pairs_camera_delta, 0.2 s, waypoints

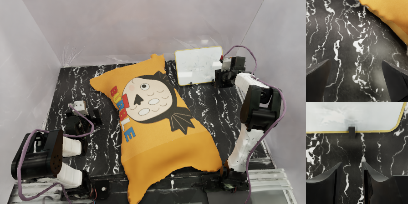R 380 -99 998, -9 -11 99, 99 -11 8, 34. L -328 65 901, -7 -64 77, 99 -11 -1, 89. Camera 841, 0 -55 -84

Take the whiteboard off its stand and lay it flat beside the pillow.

R: position x=+1 y=-4 z=-1 rotation rx=+0.3 ry=-0.4 rz=-0.5 grip=-1
